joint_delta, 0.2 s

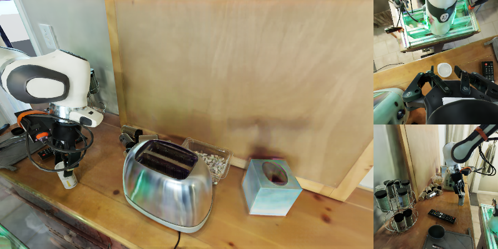R joints -2 -22 -11 -158 -4 114 5, 262 -58 80, -34 8 -93, 24 97 0, 66. Camera 81 -555 536, 74 34 -57, 45 -89 5

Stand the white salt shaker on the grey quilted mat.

R500509500493500520505459
